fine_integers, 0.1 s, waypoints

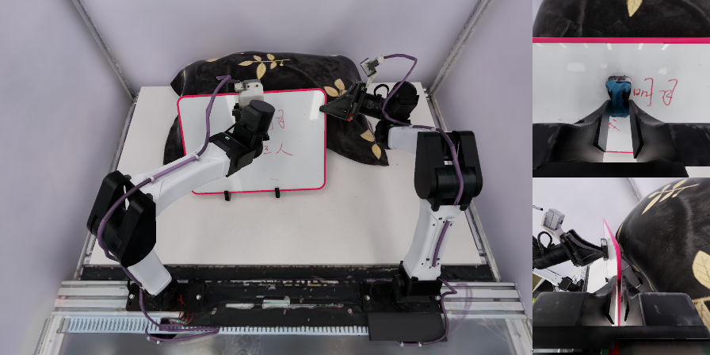R 473 -123 216, 32 95 8, 76 -21 -61, 9. L 428 76 199, 91 4 -42, 5 -100 2, 27. Camera -111 13 855, 49 3 -87, 1 -100 -3
47303,-12322,21561,-15086,-4570,-9861,895,42764,7630,19890,-26352,-875,-16842,2671

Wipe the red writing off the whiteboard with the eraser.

47303,-12322,21561,-15118,-4464,-9701,196,43088,2214,19998,-26308,-1170,-16520,2045
